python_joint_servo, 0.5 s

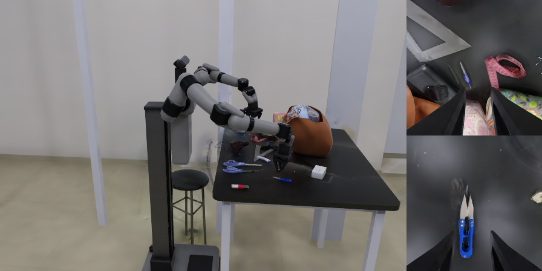R joints -59 38 -55 -65 -25 -49 -75, 535 -205 51, -9 6 -99, 45 89 1, 36. L joints -33 86 -28 -138 -23 -16 -80, 429 234 139, 14 10 -99, -57 82 0, 26. Torso joints 702. Base. Camera 301 -1802 796, -8 94 -34, 100 9 0
right.servo_j([-1.024, 0.658, -0.956, -1.126, -0.440, -0.858, -1.303])
right.gripper.move(0.036)
left.servo_j([-0.572, 1.502, -0.489, -2.405, -0.400, -0.272, -1.398])
left.gripper.move(0.026)
torso.move(0.702)
base.move(0.000, 0.000, 0.000)

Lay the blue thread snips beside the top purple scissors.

right.servo_j([-1.003, 0.581, -0.861, -0.974, -0.483, -0.934, -1.334])
right.gripper.move(0.038)
base.move(0.000, 0.000, 0.001)
